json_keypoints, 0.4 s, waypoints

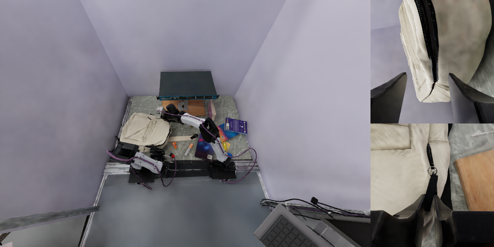R 390 160 99, 33 73 -60, 94 -27 19, 11. L 114 219 115, 92 8 -38, -38 -3 -92, 55. Camera -180 12 975, 51 -3 -86, -2 -100 3
{"right": {"points": [350.6, 72.8, 171.1, 375.5, 164.3, 96.0, 404.6, 156.1, 102.0]}, "left": {"points": [3.0, 209.3, 160.2, 99.4, 217.4, 79.8, 127.9, 219.7, 149.3]}}

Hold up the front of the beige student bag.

{"right": {"points": [352.6, 68.9, 200.3, 384.0, 161.5, 130.0, 402.8, 155.9, 133.8]}, "left": {"points": [3.0, 209.2, 160.2, 99.3, 217.2, 79.6, 127.9, 219.5, 149.4]}}
